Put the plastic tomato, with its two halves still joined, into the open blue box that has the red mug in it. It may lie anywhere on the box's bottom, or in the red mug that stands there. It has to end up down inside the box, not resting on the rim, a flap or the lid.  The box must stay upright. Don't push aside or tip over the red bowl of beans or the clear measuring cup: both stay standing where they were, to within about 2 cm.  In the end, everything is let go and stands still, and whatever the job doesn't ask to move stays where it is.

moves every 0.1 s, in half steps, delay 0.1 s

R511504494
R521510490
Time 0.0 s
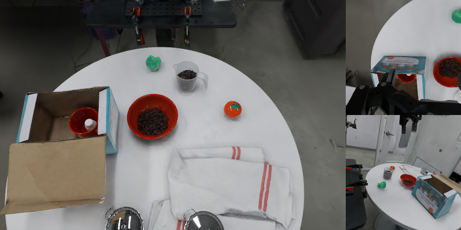C563 R465577383478597486597522497083e504486506

R552524476500496500500
R580536461500494497500
R614556447501484496500
R635570437504478493500
R644582431507468490500
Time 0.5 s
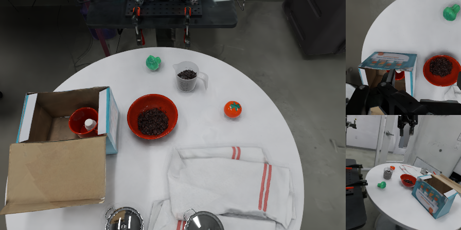C563 R477582379479597485598522503083e503484501

R645588430508462489500
R641592426510456487500
R638592423513448487500
R637596422514444489500
R635600420516440490500
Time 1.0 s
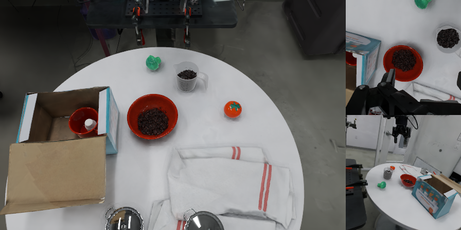C563 R504599368488598486594515530083e501481482

R634606419517440491500
R634610419517438491500
R631616419517440491500
R631622419517442491500
R627628420516450493500
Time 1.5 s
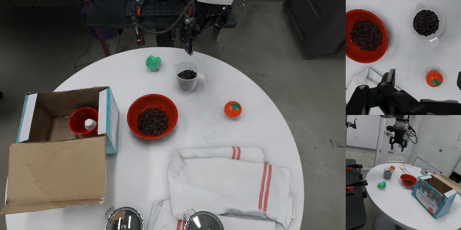C563 R528618358497600493576507565083e505484454

R626634422514456494500
R616632426510468496500
R604630429506478497500
R582614437503486500500
R566598445500492500500
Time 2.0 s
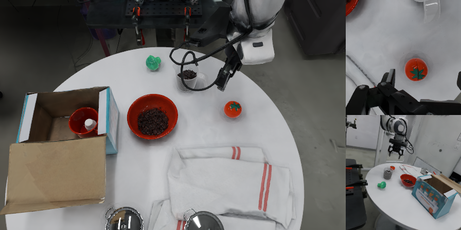C563 R549641349500600501559499580083e513497429

R545570455
R530548462
R514524469
R506508475
R501500479
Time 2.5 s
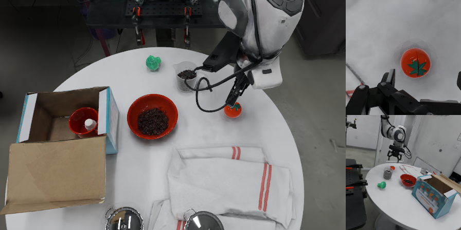C563 R557653345501600502557498582083e517507418

R500498483
R500498489
R500500494
hold
hold
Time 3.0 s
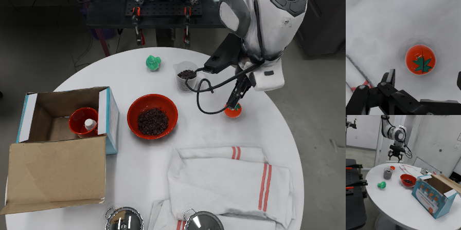C563 R557653342500600500557500582083e518508418

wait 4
R501514499
R501528499
R504554499
R504576499
R506580497
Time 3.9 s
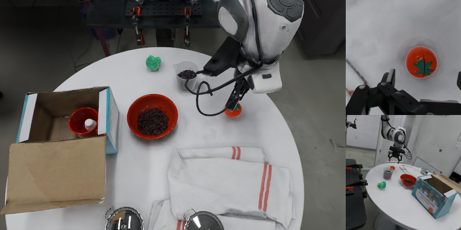C563 R557657343500600500557500582083e518510416

R504578496
R504560493
R503544492
R503524492
R503510494
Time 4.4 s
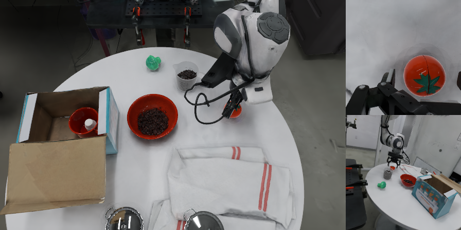C563 R557669343500600501557499582083e521518411

R503502494
R503498497
hold
hold
R500498500500500500460
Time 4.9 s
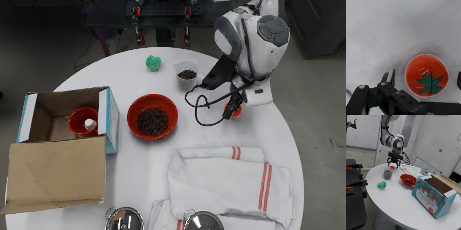C563 R557670342500600500557500582083e521519410

R500498500500500500460
R500498500500500500460
R499500501500500500460
R499500501500500500460
R499500501500500500460
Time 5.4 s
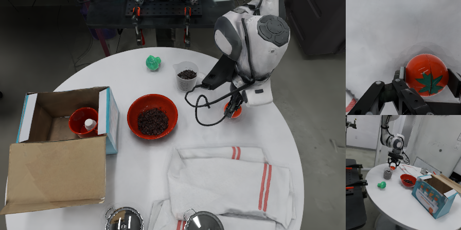C563 R558670342500600500557500582056e521519410

R499500501500500500460
R499500501500500500460
R499500501500500500460
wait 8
R497486503
R497472503
R487432501
R477394500500502500490
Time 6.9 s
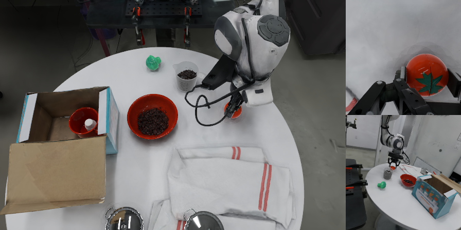C563 R558669341500600500557500582054e520518411

R448354499499518499490
R422328502500534497490
R393330506499558493490
R376340509496574490490
R366368513493586490490
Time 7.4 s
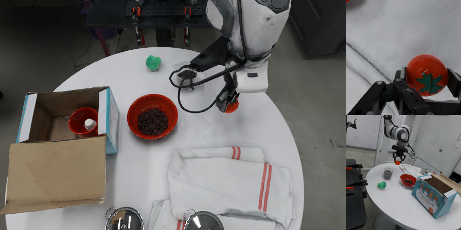C563 R546647335501600494572503569054e514505420

R366390513491590492490
R369410510490592493490
R374422505487592493490
R373434498486594494490
R370442495484594496490
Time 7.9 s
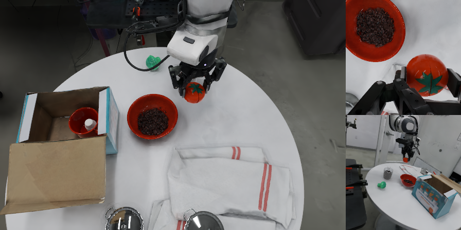C563 R518629333498599486598505517054e506494432

R366450491484592499490
R360454488483590503490
R353462484484590504490
R344466481486590506490
R339474475487584507490
